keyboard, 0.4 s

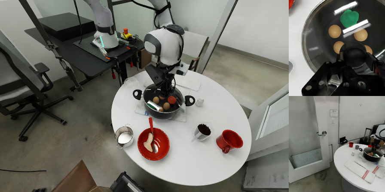R 122 480 458, 1 100 2, -35 -1 94, 46. Camera 631, 1 75 66, 100 -1 0

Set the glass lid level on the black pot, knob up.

> x40
